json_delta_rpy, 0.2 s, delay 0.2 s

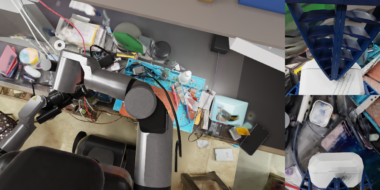R 366 85 103, 20 -8 -98, -66 -74 -7, 0. L 368 88 71, 71 -70 -9, -70 -71 0, 61. Camera 233 -138 942, 12 2 -99, 24 -97 1

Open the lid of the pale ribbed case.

{"right": {"position": {"x": 2.2, "y": -2.3, "z": 2.0}}, "left": {"grip": 0.19}}
